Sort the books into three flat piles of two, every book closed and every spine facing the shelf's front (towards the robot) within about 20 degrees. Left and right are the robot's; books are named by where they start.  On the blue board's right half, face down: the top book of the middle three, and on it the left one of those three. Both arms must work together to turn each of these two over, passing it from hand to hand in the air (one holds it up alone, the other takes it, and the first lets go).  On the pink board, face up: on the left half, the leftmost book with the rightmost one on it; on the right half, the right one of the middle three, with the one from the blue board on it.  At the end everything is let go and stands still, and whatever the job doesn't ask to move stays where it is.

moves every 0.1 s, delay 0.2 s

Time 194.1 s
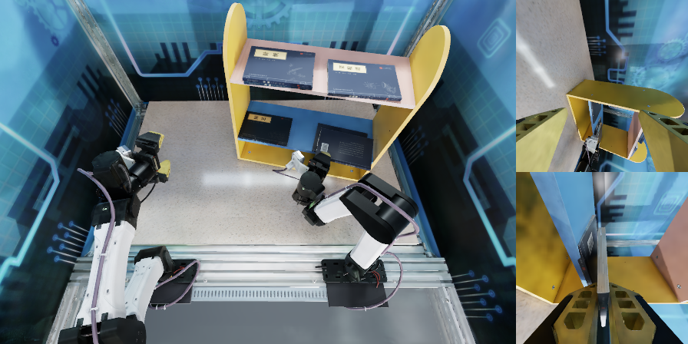C560 R559671369553500585501400500008 L431646357528530591510405529092

R498510502498497498492
R498509502498497498492
R498509502498497498492
R498508502497497498492
R498507502498497498492
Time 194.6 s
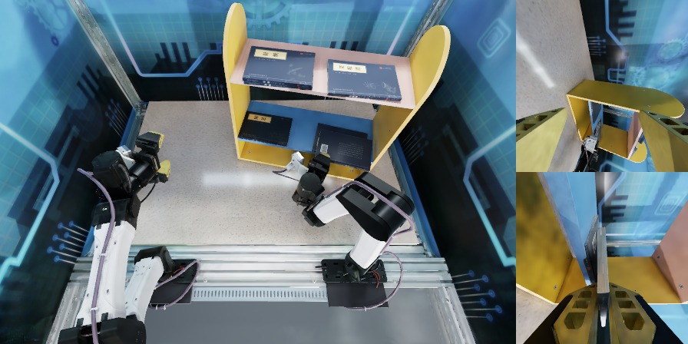C560 R559672369553500585500400500008 L431646357528530591510405529092

R498506502498498499492
R499505501
R499503501
R500503500
R500503500
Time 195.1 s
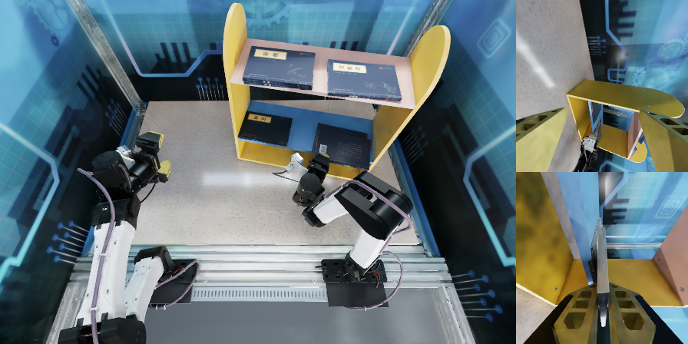C560 R558673370551500586499400501008 L431646357528530591510405529092

R500503500
R500503500
R500503500
R500503500
R500502500
R500503500
R500502500
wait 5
R500502500499500499538
R500502500499500499538
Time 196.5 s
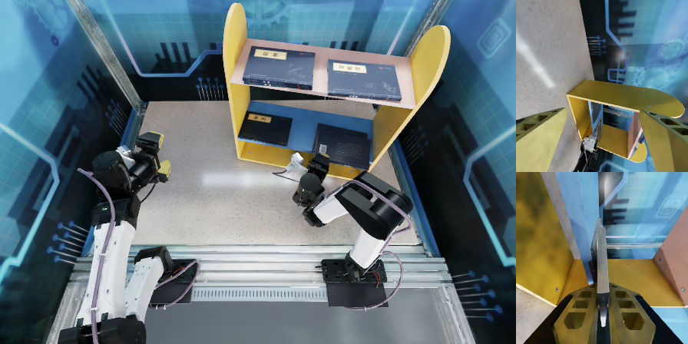C560 R558673370551501586500400501008 L431646357528530591510405529092

R500500500500500500528
R500494500504500503500
R500492500505500504500
R500492500505500504500
R500492500505500504500
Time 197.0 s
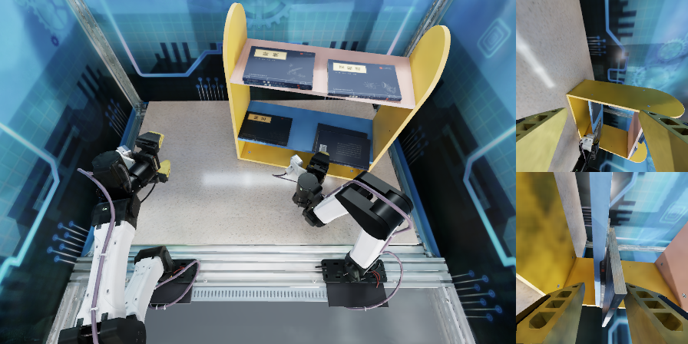C560 R558676370551503586495400507045 L431646357528530591510405529092

R500492500505500504500
R500493500504500503500
R500495500503500502500
R500497500
hold
hold
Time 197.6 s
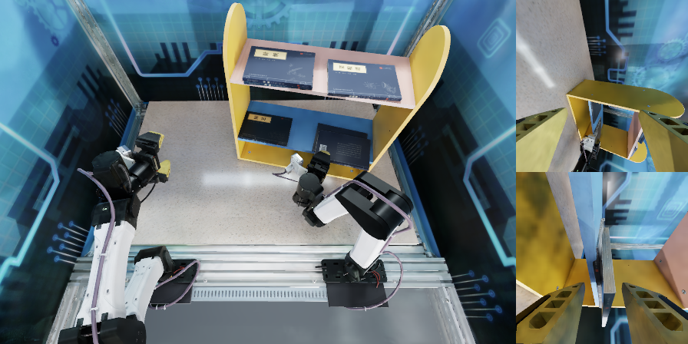C560 R558674370551501586499400502045 L431646357528530591510405529092

hold
hold
hold
hold
hold
hold
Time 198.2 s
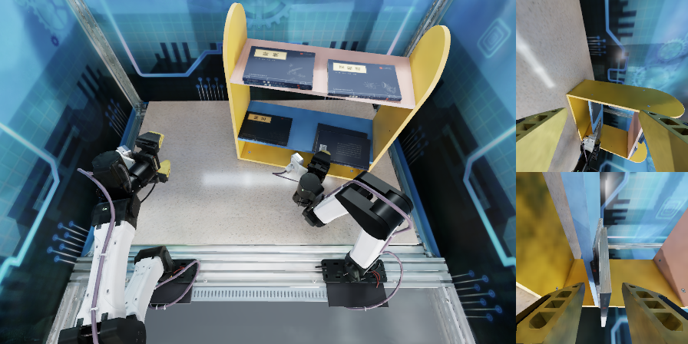C560 R558673370551501586499400502045 L431646357528530591510405529092

R501501489500502500500
R503500478500505500500
R502499470500506500500
R499496467501506501500
R495492470502503502500
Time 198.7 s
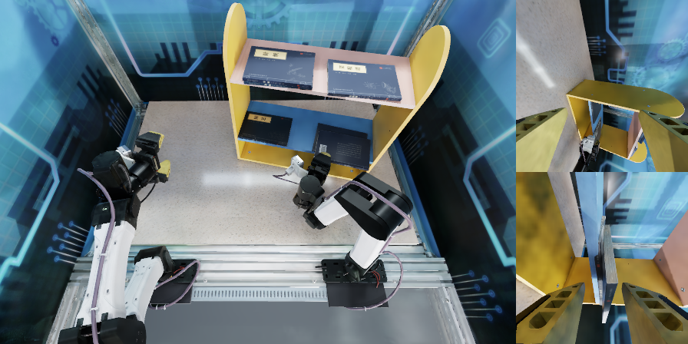C560 R558675366551502586496400504045 L431646357528530591510405529092

R492490472503500503500
R507511474488499499500
R518517476483502498500
R539542469465503491500
R539542474463501493500
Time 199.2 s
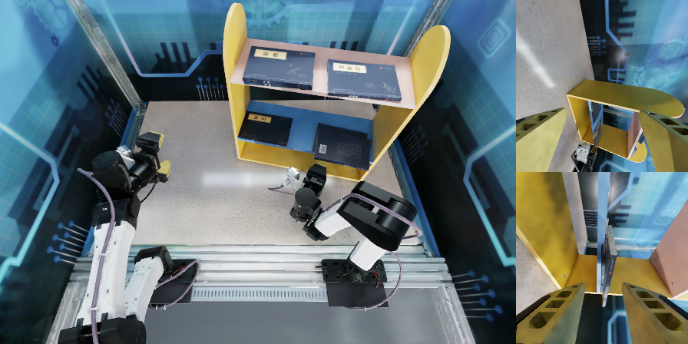C560 R555674358548504588498400506045 L431646357528530591510405529092

R538532479463499497500
R540501488475503506500
R538473496489506514500
R527475496495505512460
R512492495495502505460
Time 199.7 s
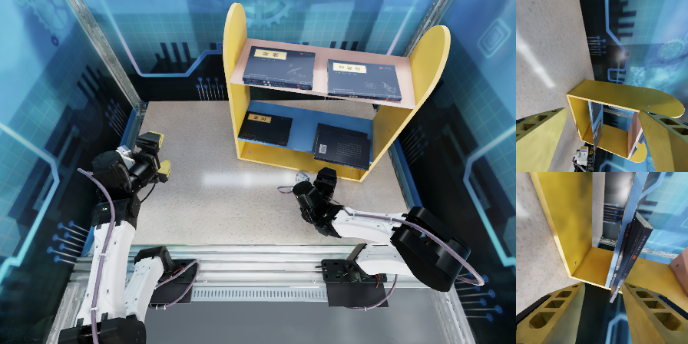C560 R566676355549525584502404528045 L431646357528530591510405529092

R504506495493500499474
R502503496495500499500
R501498498
R501496498
R501494499
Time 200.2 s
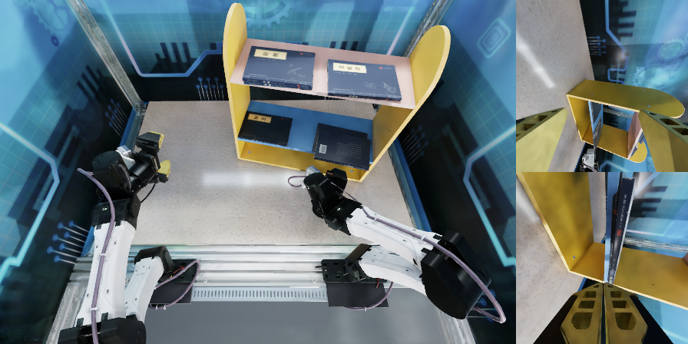C560 R569675354548531582506406533000 L431646357528530591510405529092

R500494500
R501495500
R501496500
R502497500
R501497500
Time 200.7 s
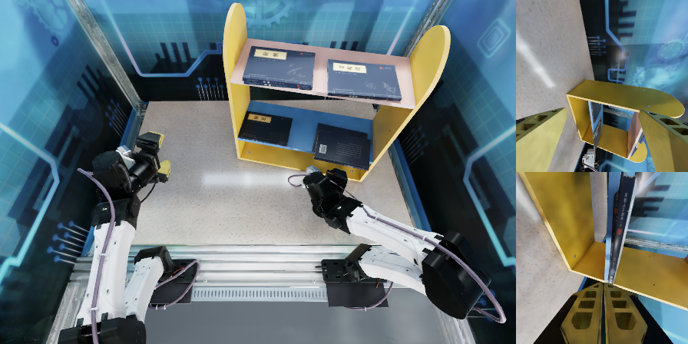C560 R569675354549532581506406533000 L431646357528530591510405529092

R501497500
R501497500
R501497500
R501498500
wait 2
R500496506501499500500
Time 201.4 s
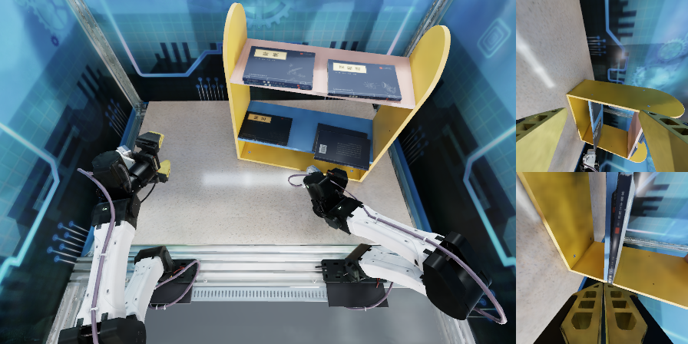C560 R569674354549532581507406533000 L431646357528530591510405529092

R499494511502497500500
R500493516502496501500
R499495519502496502500
R498499520501496502500
R496502521500495502500
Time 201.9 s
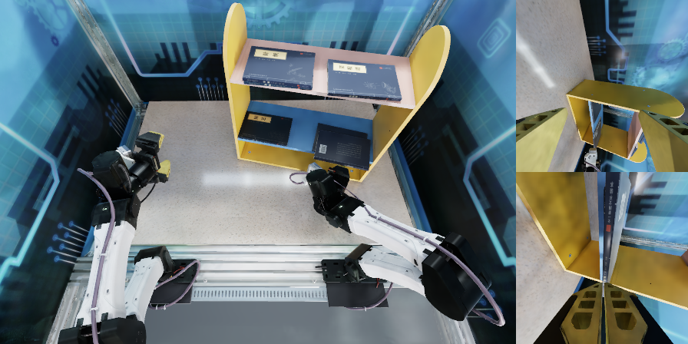C560 R571672356550529581506405531000 L431646357528530591510405529092

R495504522500495501500
R495502523500495502500
R494502523500495502500
R494503523500495502500
R495505522499495502500
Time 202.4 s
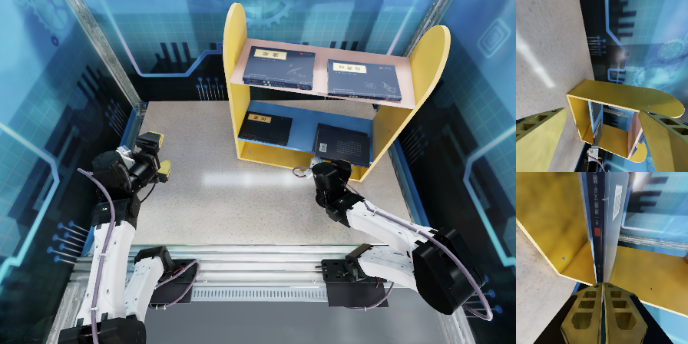C560 R574672362552529581506405530000 L431646357528530591510405529092

R497507520498495501500
R497506515498496501500
R496507510498496501500
R494506507499496502500
R494506507499496502500
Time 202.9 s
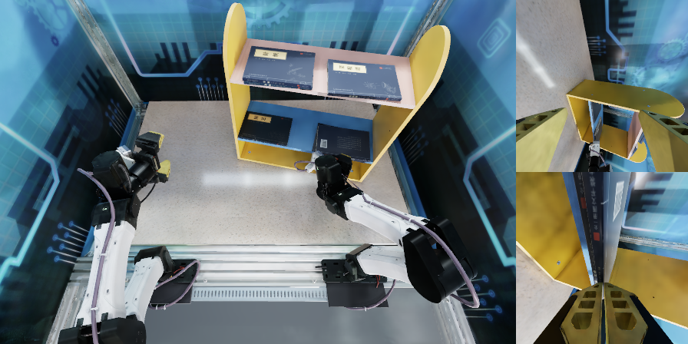C560 R575672366553529580506405531000 L431646357528530591510405529092

R494506507499496502500
R494506507499496502500
R494506507499496502500
R494506507499496502500
R494505506499496502500
R495505504498496501500
R496505502498497500500
R497505501498498500500
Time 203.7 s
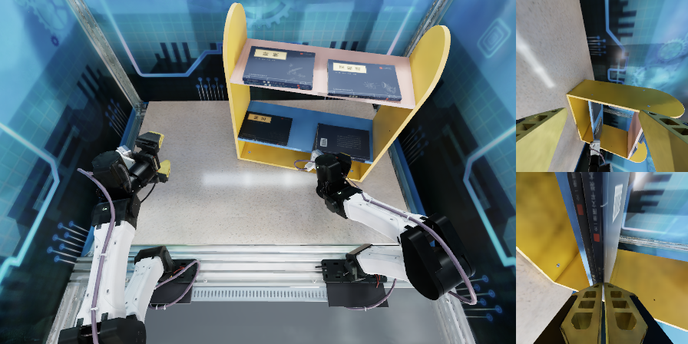C560 R575672368551530581508405530000 L431646357528530591510405529092

R497505500
R498505499
R498505499
R499505499
R499505499
R499505498
R499504498
R500504498
R501504498
R500504498
R498504490
R496504481
R495504473
R497500468
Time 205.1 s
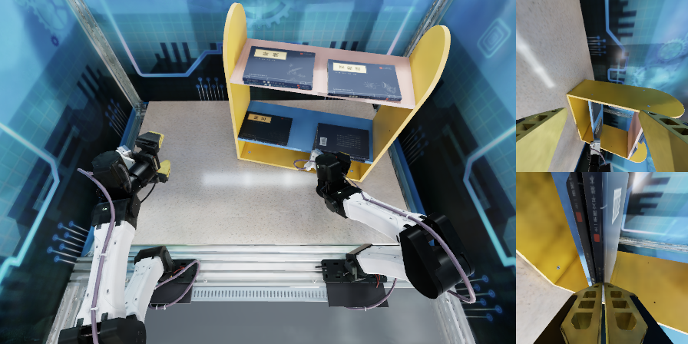C560 R573674367549532581507406532000 L431646357528530591510405529092

R496497475508510518514
R492499481512517535509
R481495491514522547514
R469486500516524554507
R460480508517525556516
